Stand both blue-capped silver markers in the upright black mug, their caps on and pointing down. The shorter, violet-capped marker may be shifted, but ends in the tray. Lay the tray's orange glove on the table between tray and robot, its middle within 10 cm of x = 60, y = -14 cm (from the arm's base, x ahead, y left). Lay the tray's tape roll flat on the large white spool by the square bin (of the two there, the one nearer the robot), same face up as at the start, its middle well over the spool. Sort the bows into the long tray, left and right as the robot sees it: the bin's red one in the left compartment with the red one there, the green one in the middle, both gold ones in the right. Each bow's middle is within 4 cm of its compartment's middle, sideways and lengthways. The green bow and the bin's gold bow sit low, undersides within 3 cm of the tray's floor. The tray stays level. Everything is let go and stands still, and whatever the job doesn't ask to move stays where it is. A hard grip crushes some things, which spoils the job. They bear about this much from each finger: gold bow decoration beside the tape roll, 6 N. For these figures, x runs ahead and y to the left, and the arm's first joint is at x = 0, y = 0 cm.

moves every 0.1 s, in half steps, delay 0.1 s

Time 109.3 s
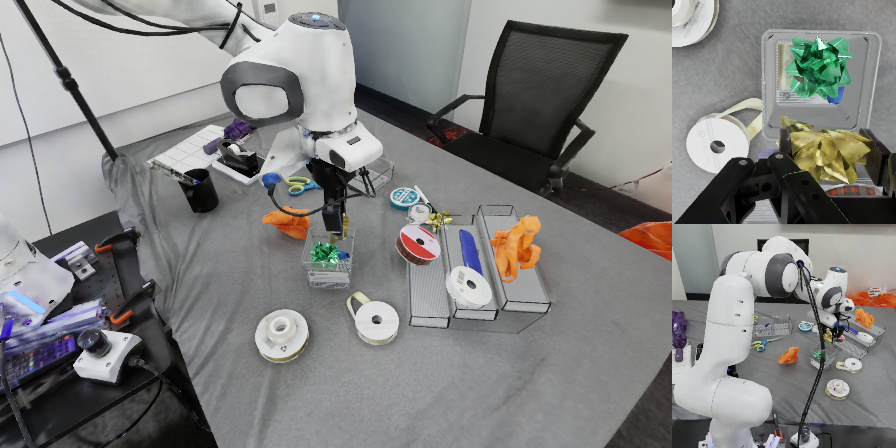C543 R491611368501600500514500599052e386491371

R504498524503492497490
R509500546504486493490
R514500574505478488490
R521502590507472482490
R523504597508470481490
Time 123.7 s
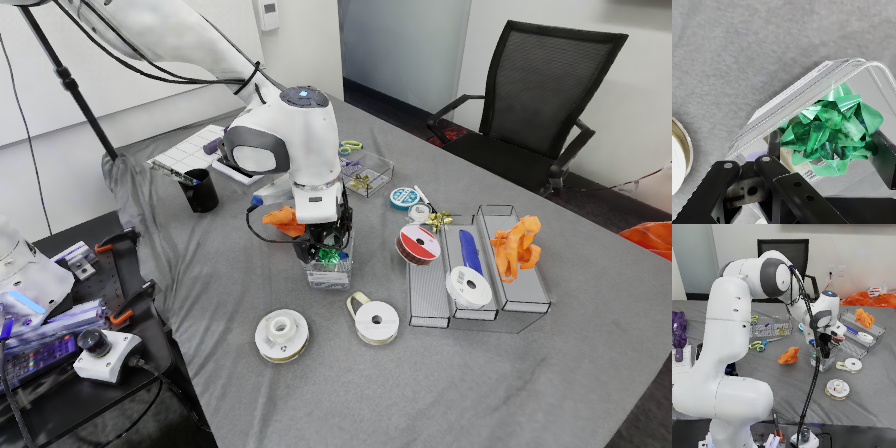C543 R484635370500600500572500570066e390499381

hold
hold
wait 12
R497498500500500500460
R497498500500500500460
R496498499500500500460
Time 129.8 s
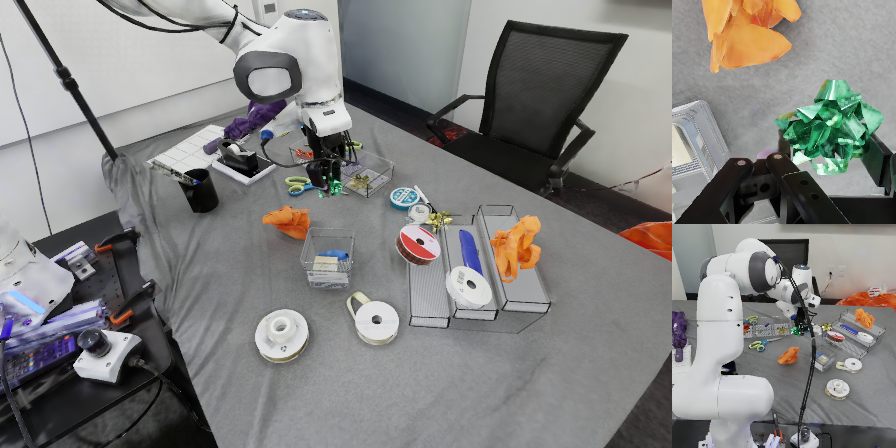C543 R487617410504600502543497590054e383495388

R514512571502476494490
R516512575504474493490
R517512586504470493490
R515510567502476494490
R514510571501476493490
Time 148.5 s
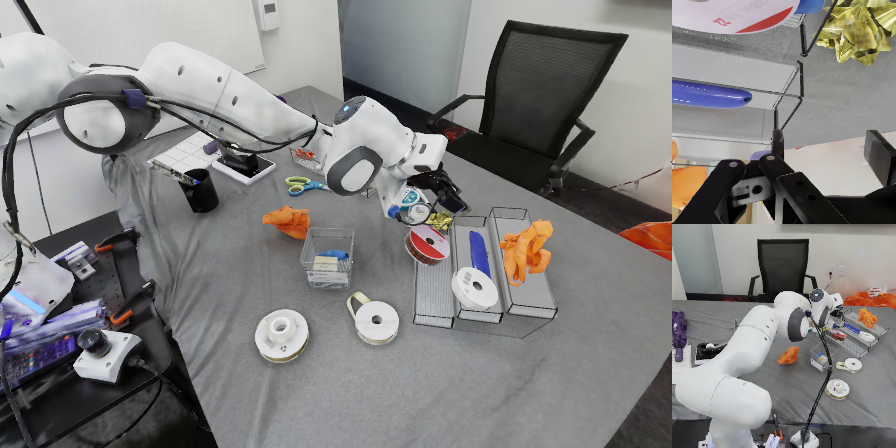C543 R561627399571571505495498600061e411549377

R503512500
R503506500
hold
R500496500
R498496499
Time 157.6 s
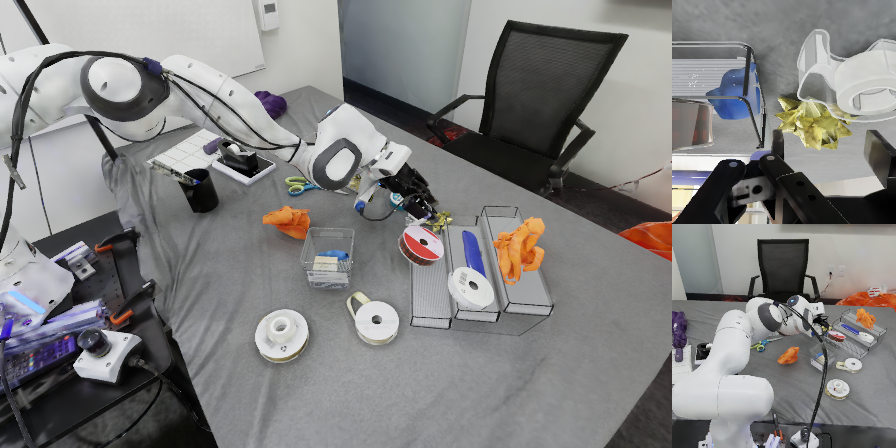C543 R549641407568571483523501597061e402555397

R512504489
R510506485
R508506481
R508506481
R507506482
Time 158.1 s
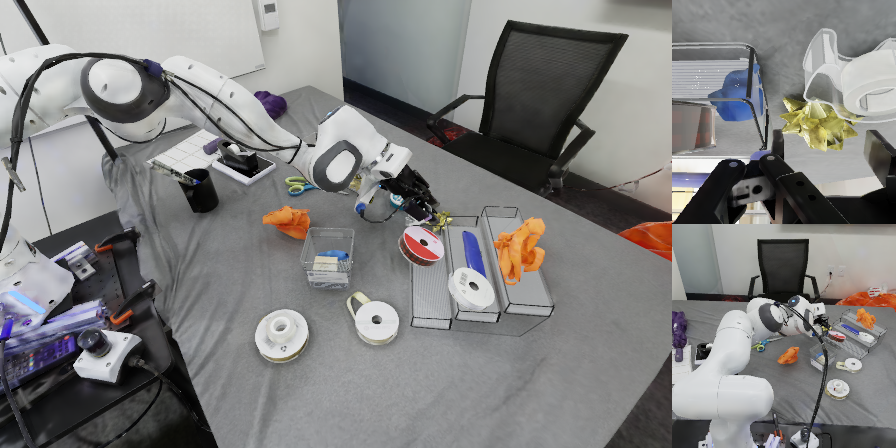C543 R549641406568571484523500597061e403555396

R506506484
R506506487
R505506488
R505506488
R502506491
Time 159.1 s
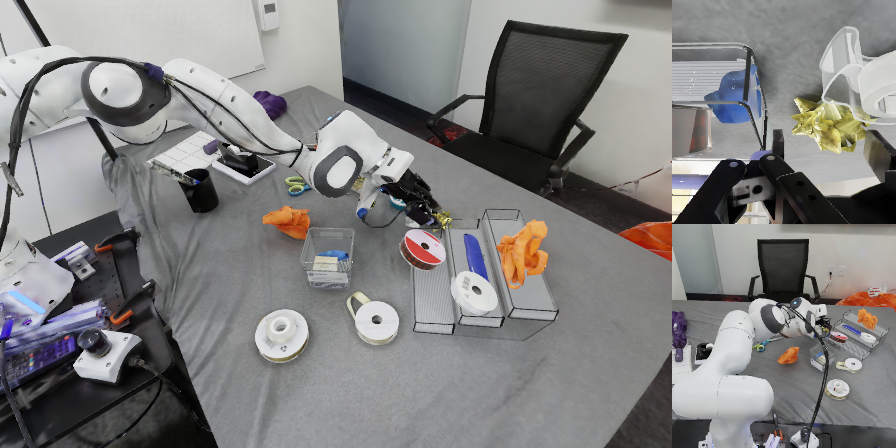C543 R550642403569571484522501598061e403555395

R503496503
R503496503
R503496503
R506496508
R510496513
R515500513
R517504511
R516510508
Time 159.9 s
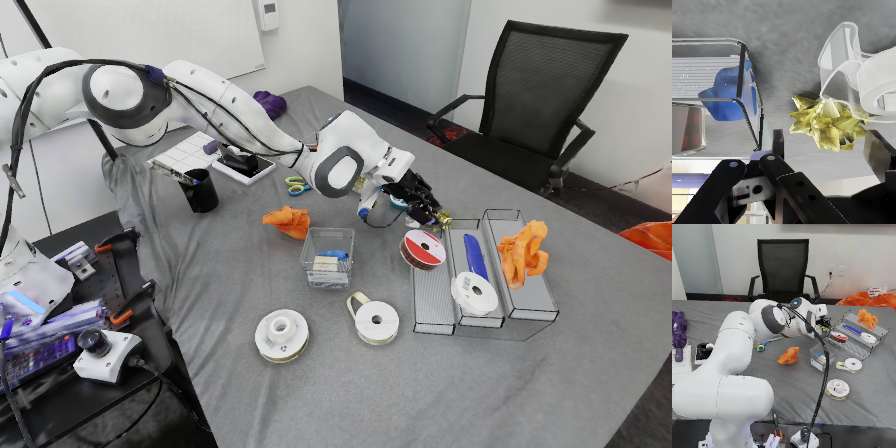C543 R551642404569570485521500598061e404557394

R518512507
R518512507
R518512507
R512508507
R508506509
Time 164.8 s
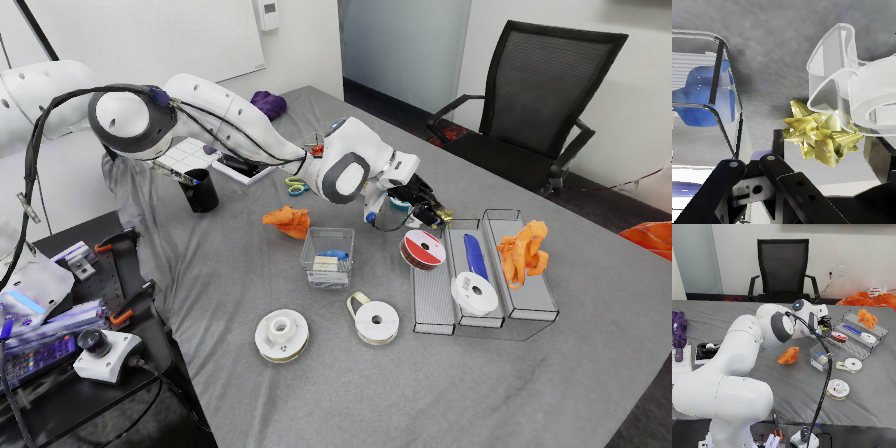C543 R554645406570570490513502599061e406562388

hold
hold
hold
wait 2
R500500500499498502492
R500500500499498502492
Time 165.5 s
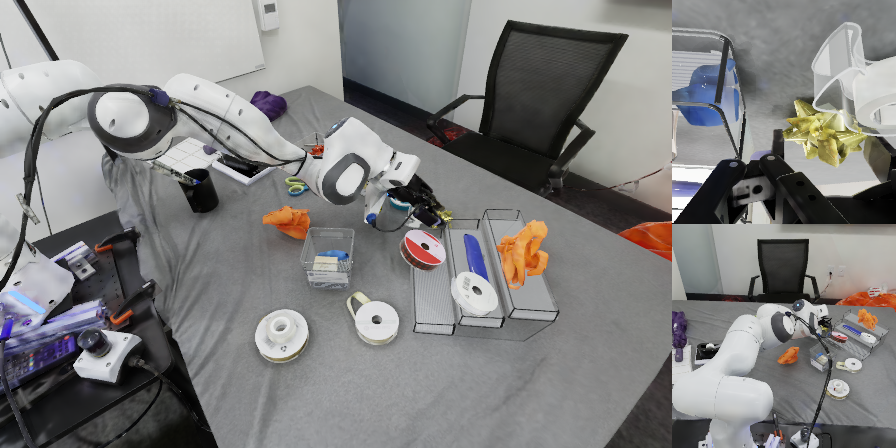C543 R554645406571570490512502599060e406561388

R500500500500500500494
hold
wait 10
R500500500500500500494
R500500500500500500494
hold
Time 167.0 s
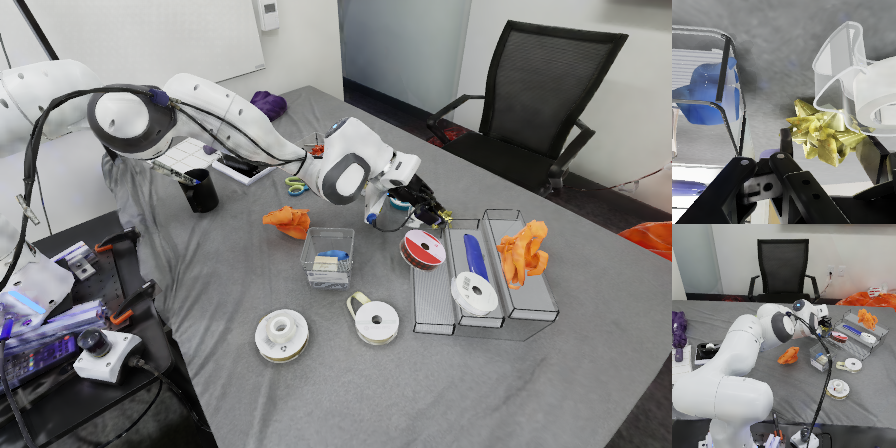C543 R554645406570570490512502599049e406561388

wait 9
R506492499
R511484499
R514468499
R515454497
R514442496
R509438495
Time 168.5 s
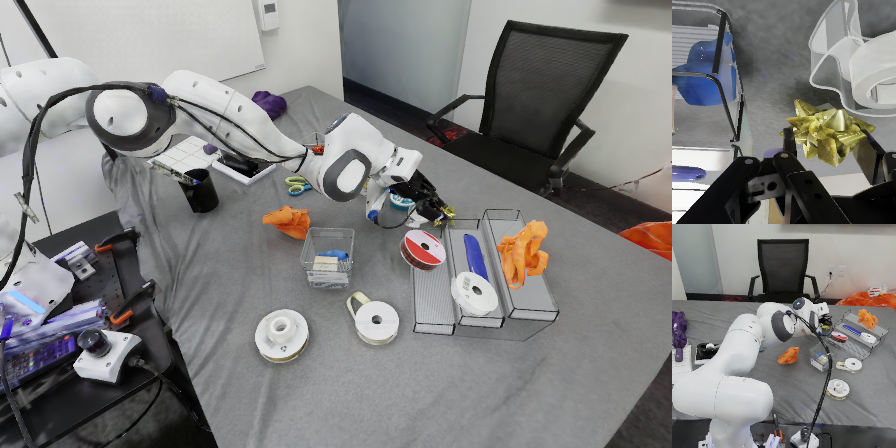C543 R555641407571569491512501599047e406560388

R502458494
R497478495495500506500
R491496498496498507500
R490506502496498507500
R490506502495498506500
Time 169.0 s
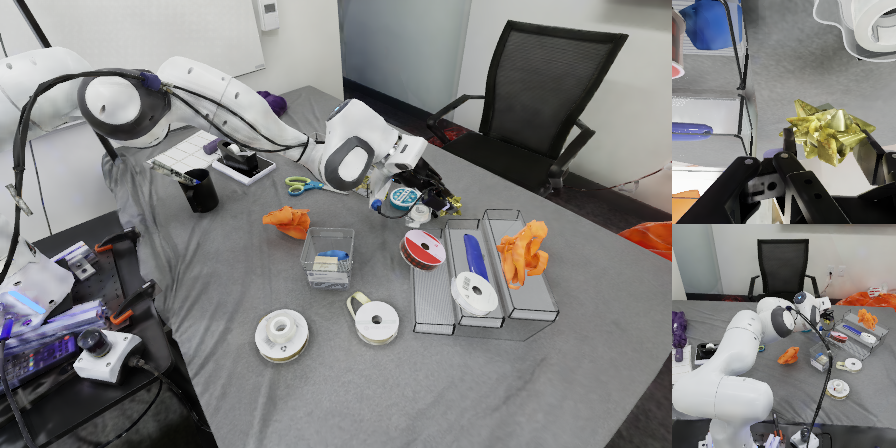C543 R557634406572569490513501599047e407555388

R493504502496498505500
R493500502496498505500
hold
hold
hold
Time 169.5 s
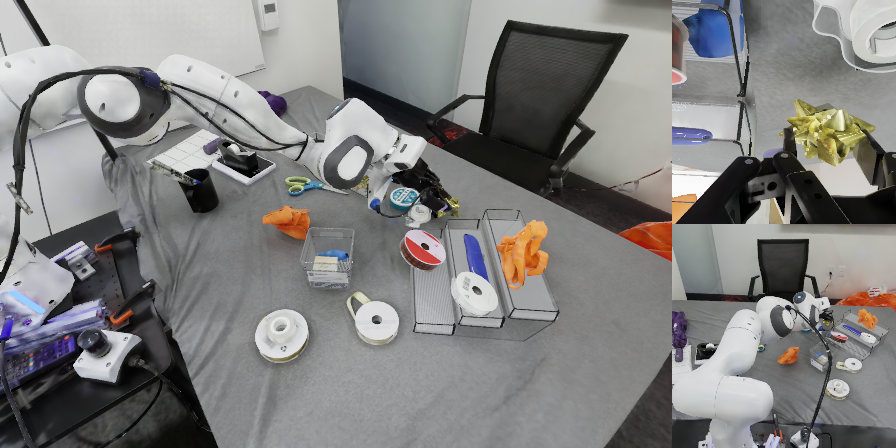C543 R556635406571570490512503599047e406555389

hold
hold
hold
hold
hold
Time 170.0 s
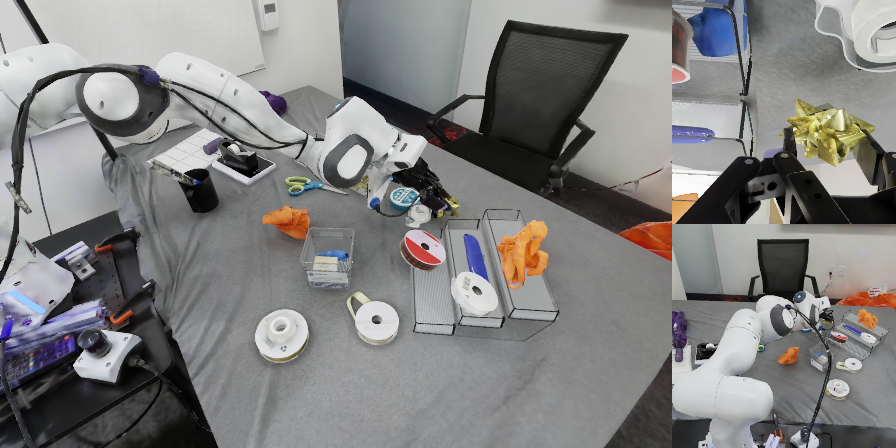C543 R556634406570570489512503599047e406553389

hold
R489494517500492500500
R475488534500484503500
R458478554499474504500
R445470563498468506500
R441466562498468506500
R435464560496468507500
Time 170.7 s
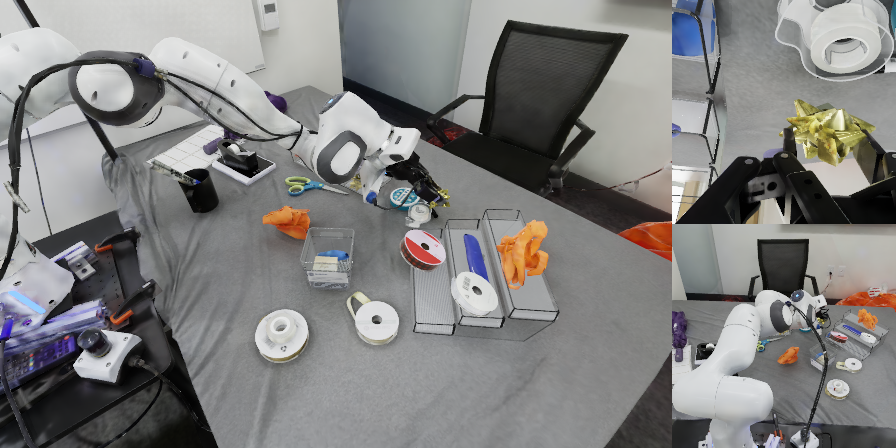C543 R551633415569572498499504600047e405547391

R433462556496468507500
R434464549496468507500
R436464546496466507500
R437464541496464507500
R449468530498468506500
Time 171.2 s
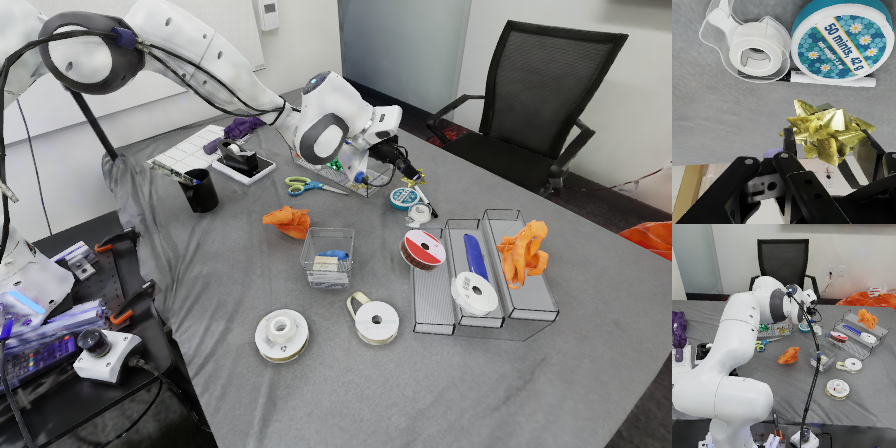C543 R538627430564576511475506597047e403532391

R450470529499470504500
R449476530499470504500
R449480530499472504500
R448486535496472505500
R448490535496472505500
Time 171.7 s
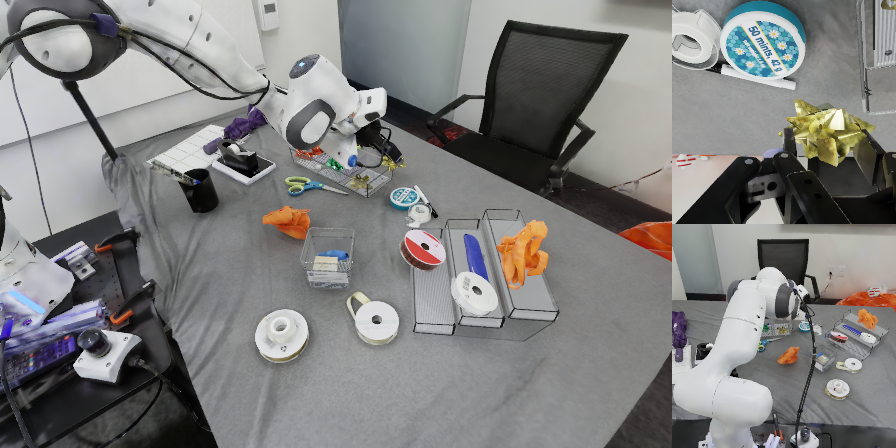C543 R527623444556579524453506588047e402522386

R448496535498472506500
R468498510498484506500
R471502507498482506500
R470504511495478506500
R475504508495480506500
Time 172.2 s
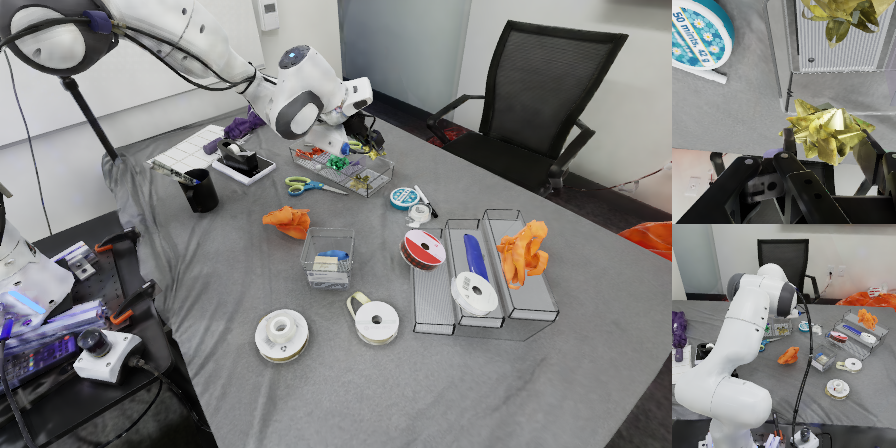C543 R515622456548581533436506577047e401517384

R487518500496488505500
R498534490497494503500
R511554478
R521568471
R530560467503506500500
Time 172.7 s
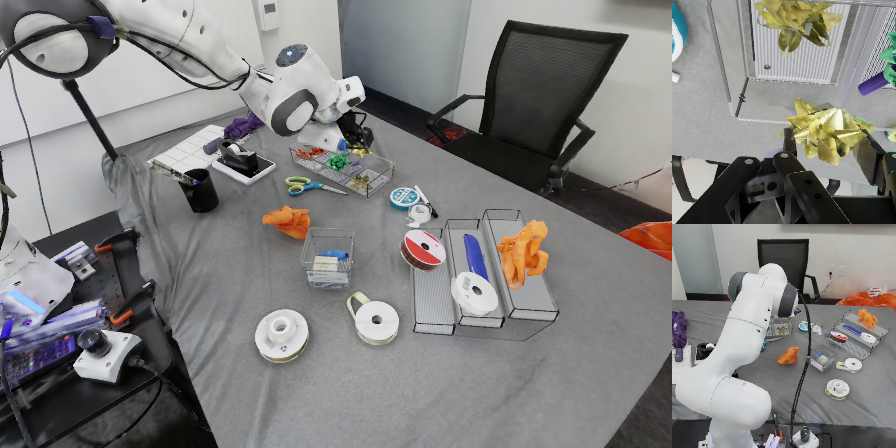C543 R508625462541584536428505569047e401517383

R538558469504508498500
R544550472504510495500
R547546474504510495500
R549540476504510495500
R550536477505508494500
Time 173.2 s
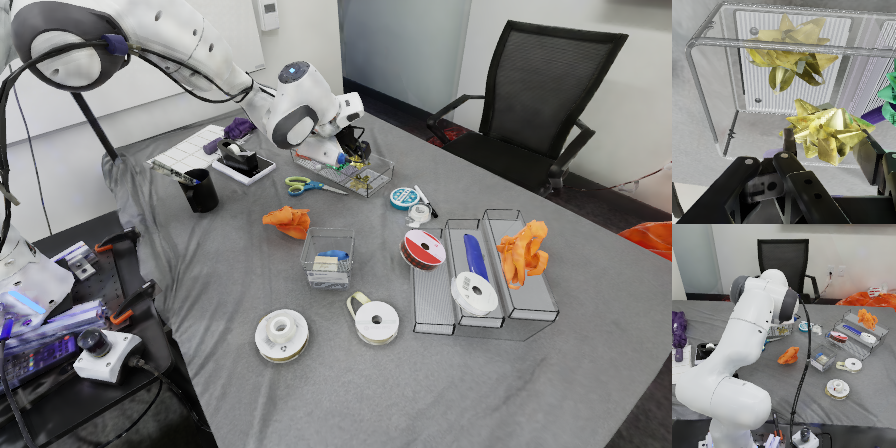C543 R506634461539585536427504568047e403522383

R550532477504508493500
R549532476504508493500
R549532476504510495500
R549534476504510495500
R546530476502510494500
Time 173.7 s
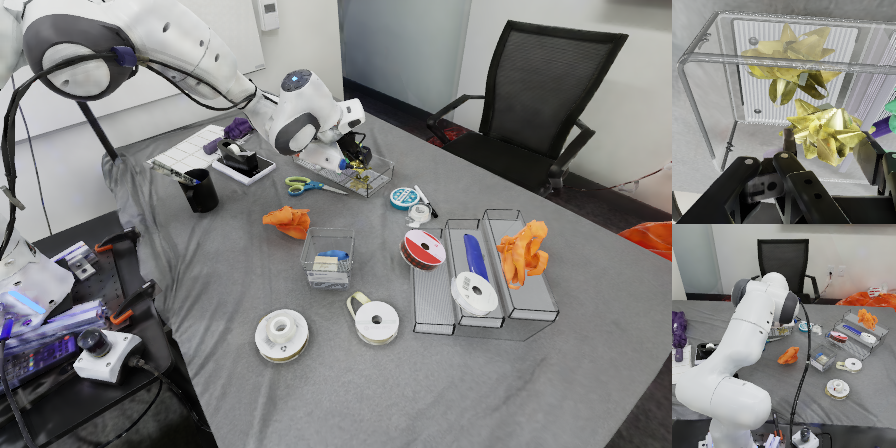C543 R506637461539585536427504568047e404525384

R542530475502508494500
R540530473502508494500
R540530473501508496500
R540530473503510497500
R540530473503510497500
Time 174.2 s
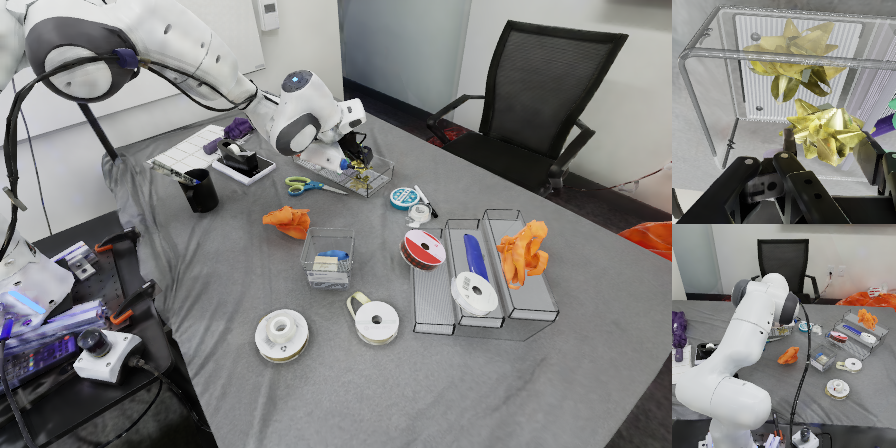C543 R507637462539584537427504568047e404525384

R539530472503510497500
R539530472503510497500
R536530472503508497500
R531530471501508498500
R529530472501508498500
R529530472501508498500
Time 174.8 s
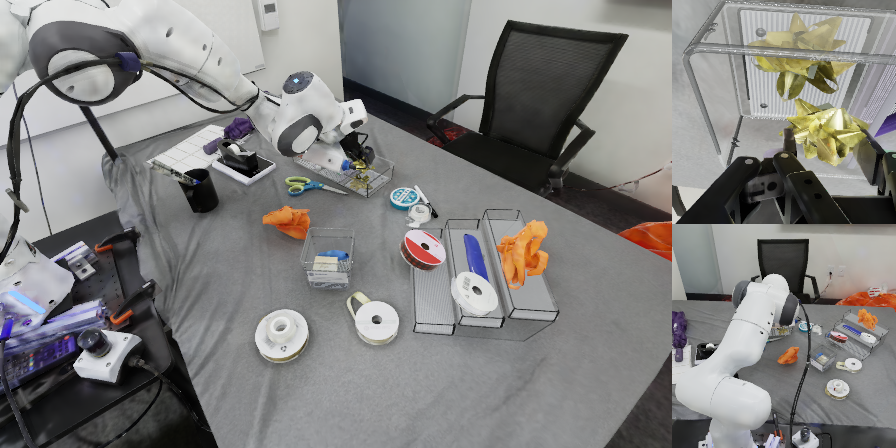C543 R509637461541584537428505569047e405527384

R525524476501508498500
R521516484501506498500
R519502490
R512500492
R506500492
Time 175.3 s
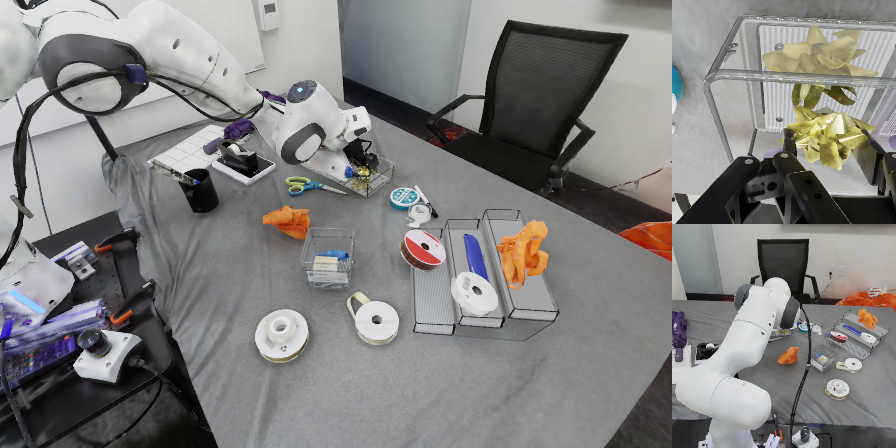C543 R512641459542583536429505570047e406530384

R501500496
hold
hold
R496500499
R496500499500500500511
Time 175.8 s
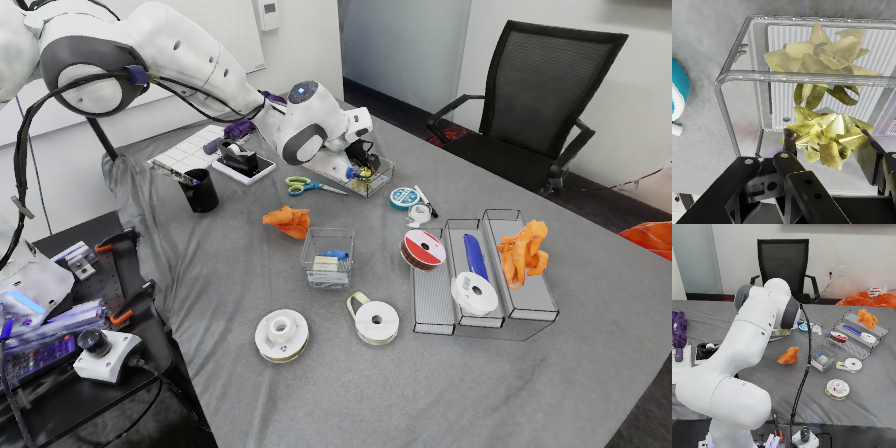C543 R512641458543583536430505571047e406531383

R496500499500500500511
R496500499500500500508
R497494503
R498490506
R498490506
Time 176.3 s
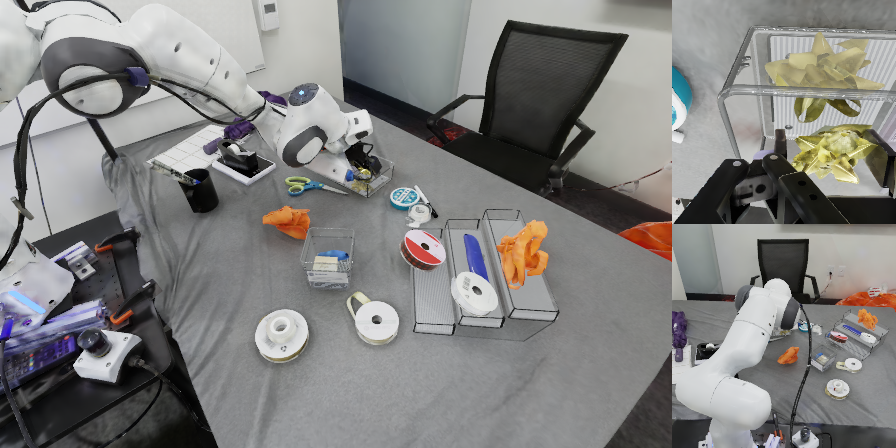C543 R512642458542583535430505571058e406531383

R498490506
R498490506
R498490506
R497492503
R491476498
R486460491
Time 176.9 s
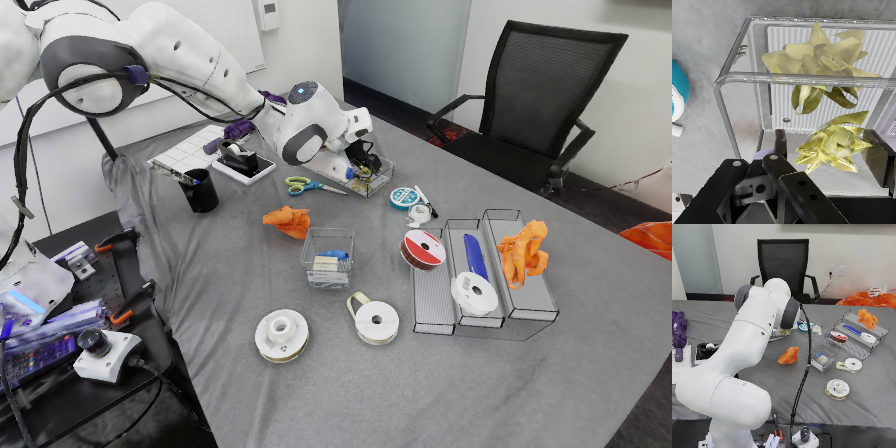C543 R512641458543583536430505571058e406530384

R480440486
R473428483
R466426485496500505500
R459428487494500511500
R443426497486498520500
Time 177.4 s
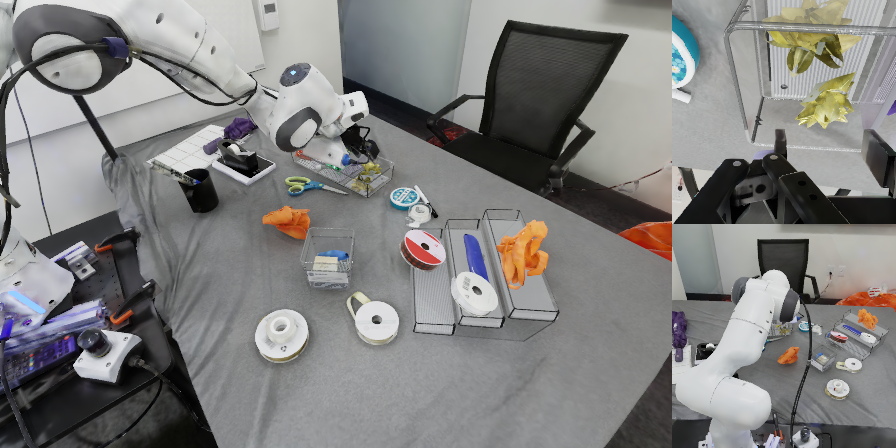C543 R511629459544582536430506571058e403521383

R432418506479498529500
R421404517475498534500
R414392525473498535500
R419394526475498534500
R428400524476498532500
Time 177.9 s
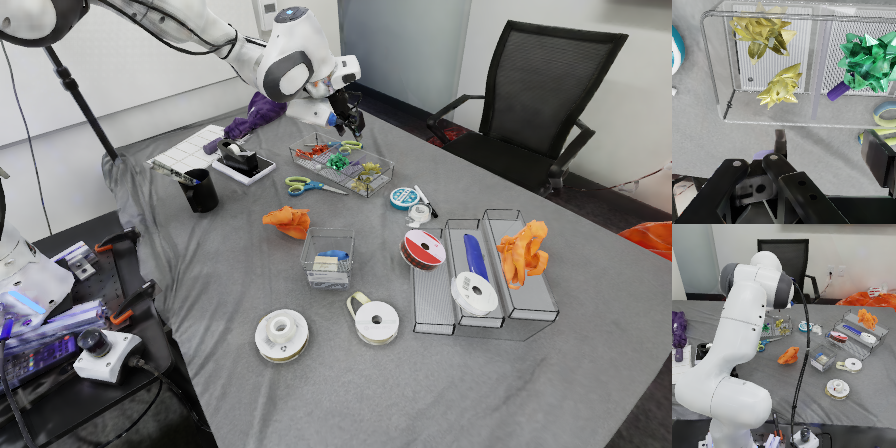C543 R498612462528592526428502569058e395507383

R450428516481500523500
R471452510486500517500
R490482502491502511500
R501498498494502508500
R508506496496502505500
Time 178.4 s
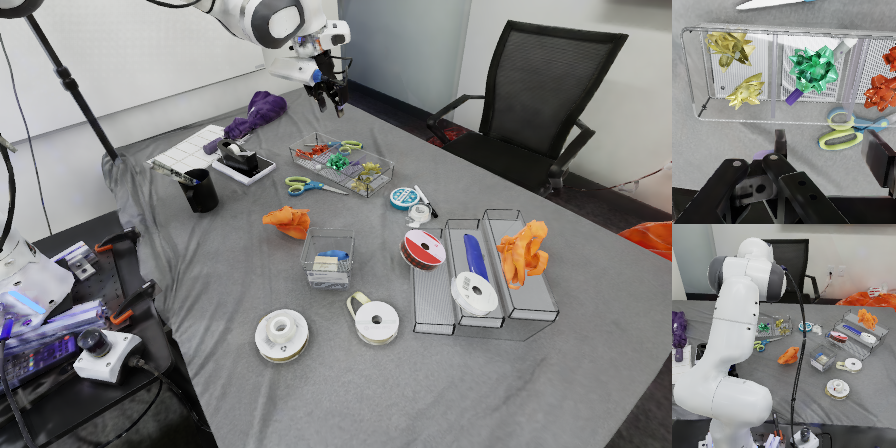C543 R488599466516597517427500568058e389500385

R510506498
R511506499
R511506499
R513506500
R513506500
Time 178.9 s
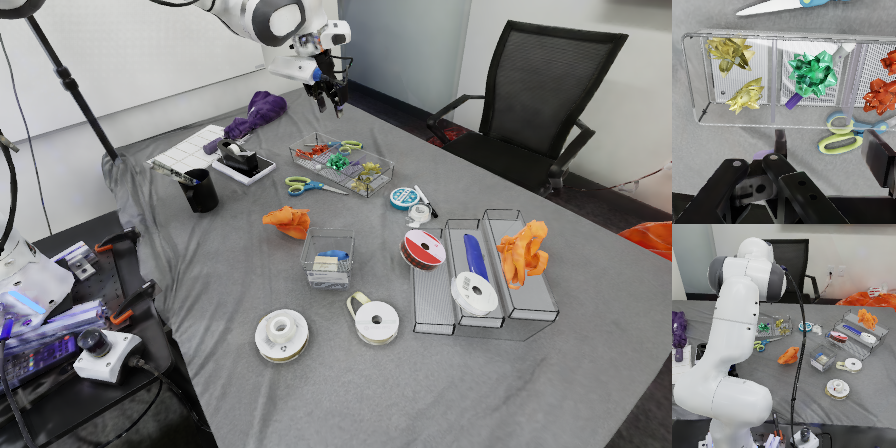C543 R488599466515598516427499569058e389501386

R510506500
R506504499
hold
hold
hold
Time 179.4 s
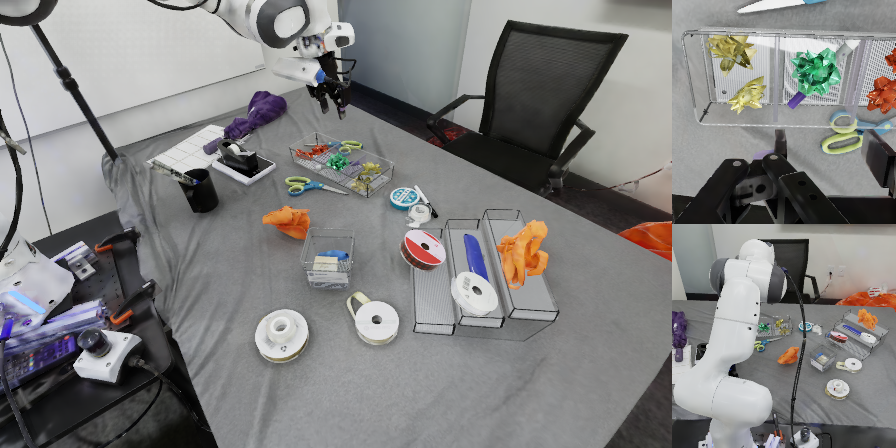C543 R490600466514598516428499569058e391503386

hold
hold
hold
hold
hold
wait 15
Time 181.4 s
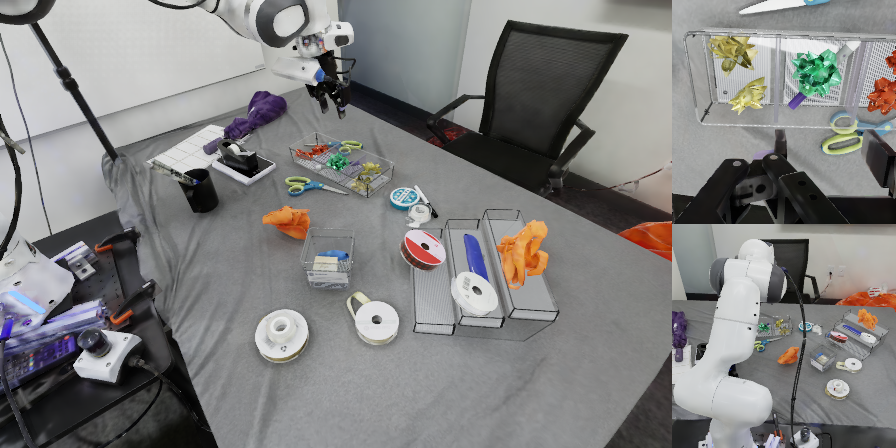C543 R489599466514598516427499569058e390502386

hold
hold
